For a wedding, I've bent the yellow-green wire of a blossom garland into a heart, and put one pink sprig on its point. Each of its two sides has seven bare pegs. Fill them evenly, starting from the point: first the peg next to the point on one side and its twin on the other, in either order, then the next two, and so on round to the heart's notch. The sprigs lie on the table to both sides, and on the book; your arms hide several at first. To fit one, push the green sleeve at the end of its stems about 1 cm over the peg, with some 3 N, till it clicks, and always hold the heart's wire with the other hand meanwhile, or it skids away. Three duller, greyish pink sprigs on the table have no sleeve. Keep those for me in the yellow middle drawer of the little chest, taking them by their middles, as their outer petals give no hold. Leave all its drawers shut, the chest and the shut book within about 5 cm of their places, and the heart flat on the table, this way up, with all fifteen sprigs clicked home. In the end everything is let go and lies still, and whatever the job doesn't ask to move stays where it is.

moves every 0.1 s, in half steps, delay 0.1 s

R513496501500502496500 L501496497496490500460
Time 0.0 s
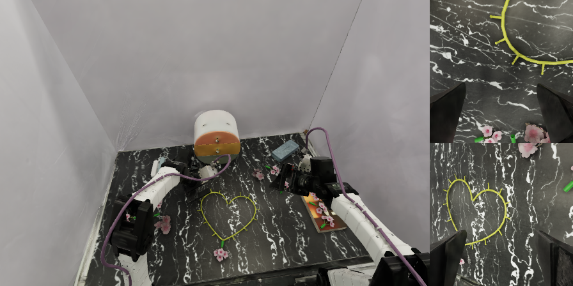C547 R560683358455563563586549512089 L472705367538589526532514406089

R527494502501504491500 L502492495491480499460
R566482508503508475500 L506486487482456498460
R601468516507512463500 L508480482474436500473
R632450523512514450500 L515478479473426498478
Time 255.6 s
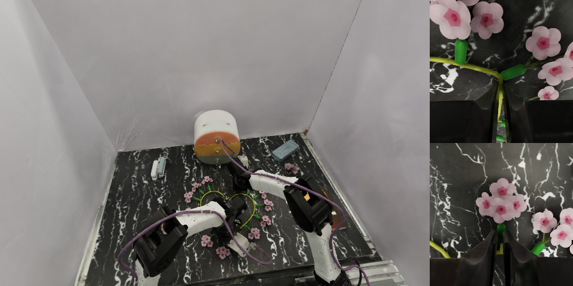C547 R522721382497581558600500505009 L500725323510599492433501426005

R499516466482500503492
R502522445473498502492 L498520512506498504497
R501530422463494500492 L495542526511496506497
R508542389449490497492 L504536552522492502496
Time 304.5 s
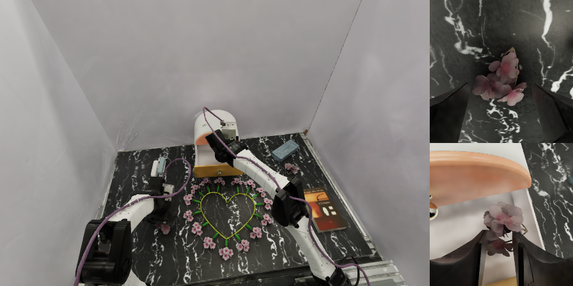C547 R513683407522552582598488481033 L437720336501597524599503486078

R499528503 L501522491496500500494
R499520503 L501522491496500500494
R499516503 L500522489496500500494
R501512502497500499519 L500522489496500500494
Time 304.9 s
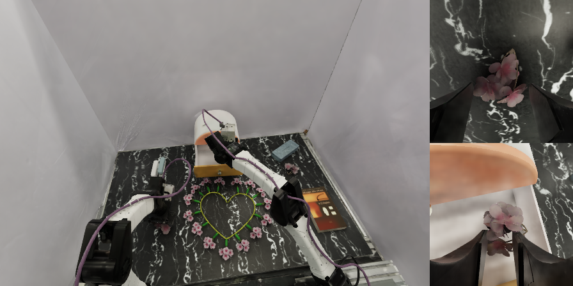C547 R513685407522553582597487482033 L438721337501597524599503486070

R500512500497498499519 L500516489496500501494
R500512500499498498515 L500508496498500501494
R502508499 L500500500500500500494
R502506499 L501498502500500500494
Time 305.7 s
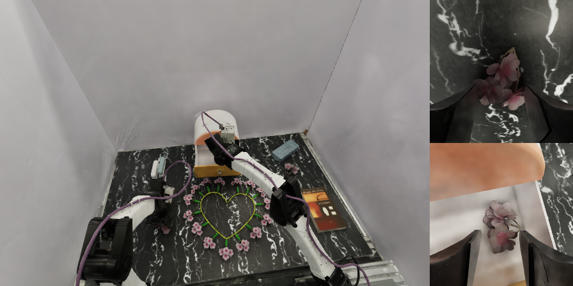C547 R513688407523554581597486482051 L437723335500597523599503486056

R502490499 L502500499500500500494
R500486500 L502500499500500500495
R500486500 L502500499500500500495
R500486500 L500500500500500500507
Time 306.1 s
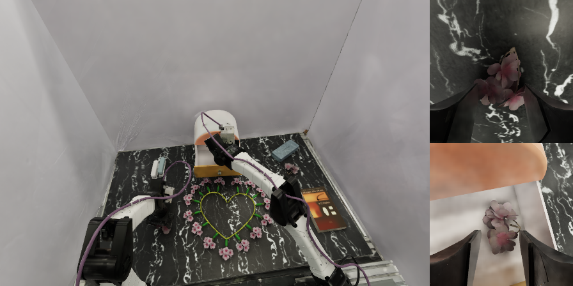C547 R513689407523554581597485482051 L437723335500597523599503487055

R500486500
R500486500
R500486500
R501470497503500503500
R503452497505500507500
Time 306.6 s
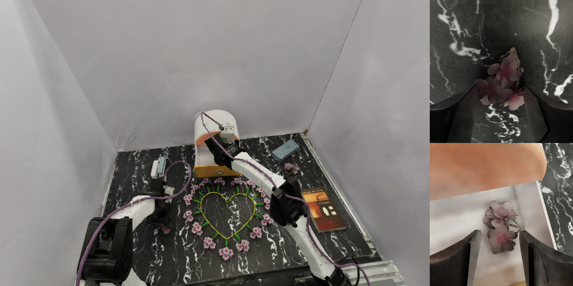C547 R513689407523554581597485482051 L437723335500597523599503487055

R505414491511500511500
R508382488517500515500
R522376485513498512500
R536386483509494507500
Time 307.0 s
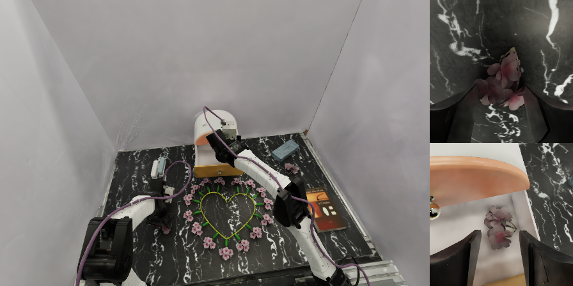C547 R514677406520550584598491482051 L437723335500597523599503487055

R583440486484482483500
R624494487463470461500
R671544492443458439500 L500484500
R693574492433448428500 L500470500
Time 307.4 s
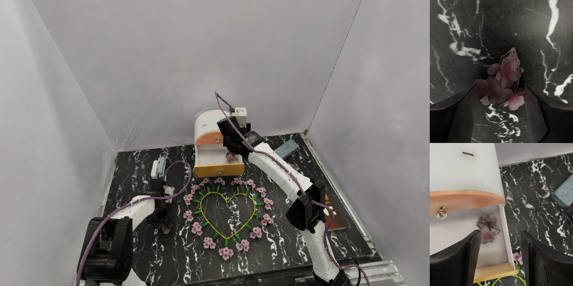C547 R524660404515549586599488490051 L437723335500597523599503487055

R686594491428434427517 L502424499502498499500
R668602489427422430517 L503380501506496500500
R651618496427414436512 L510332515528486500500
R643628501430410442500 L516308519547474499500
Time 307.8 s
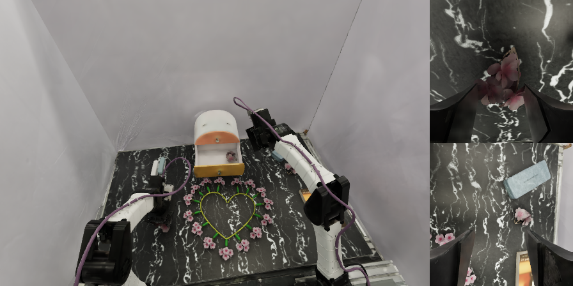C547 R555669405515568572589459520067 L438715336500597523599502488055

R637636508433406449500 L524306516558464494500
R636648511432402454500 L522312517563458490500
R618660511433404462500 L522318528566456487500
R602676509433408466500 L524320538567456484500
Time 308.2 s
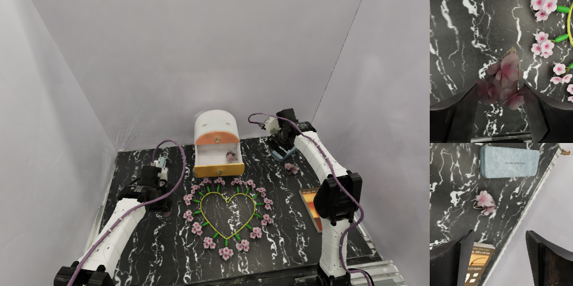C547 R580679407510581557561449561067 L443687340499586551600501501055

R564668503441418476500 L541332561564462481500
R535646501450426483500 L556340581563468479500
R509608501465444492500 L576372610553480481500
R500584500473458498500 L590400628543488485500
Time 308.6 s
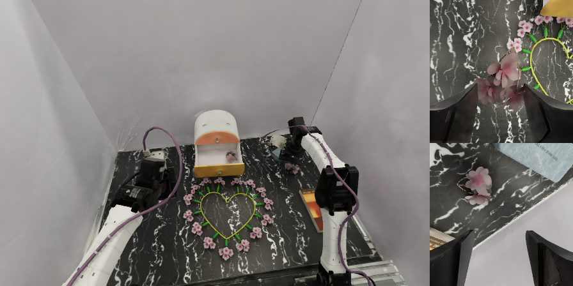C547 R593698408506592539528461588067 L451665347498569573599490512055

R493566498479474502500 L600438643529496491500
R494556496482484503500 L605458645521502494500
R497554493484492504500 L606462643519508494500
R498554490484496504500 L605460641519510494500
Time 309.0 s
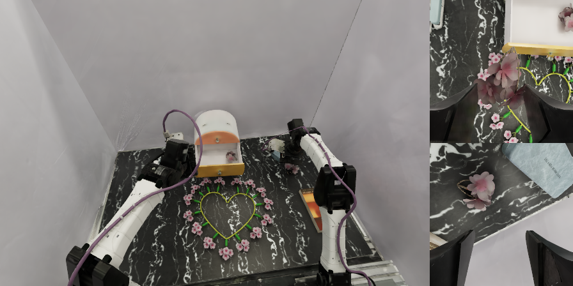C547 R592700410503593536515463592067 L469661367502563578599486509055

R499556487483498505500 L605460635517512495500
R499556487483500505500 L608460631517514495500
R500554489484500504500 L594484611510514498500
R503540490488500503500 L579510589503514503500
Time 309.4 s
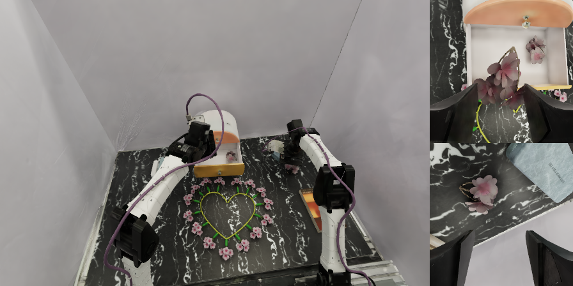C547 R592704409502594533514467593067 L487660390508558581598482502055

R502516495494500502500 L548534556494512507500
R502498499 L529544534491508510500
R500492500 L511534513493506509500
R499492503 L504516505497504508500
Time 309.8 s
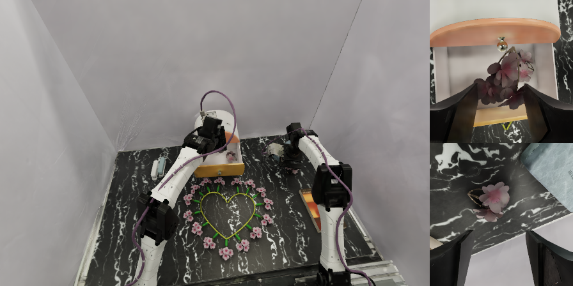C547 R592708408501596529514471595067 L495668400511561578599484499055

R499492503 L503494503501504504500
R499492503 L501482504505504502500
R499492503 L502480506505504502500
R499492503 L501482504505504502500
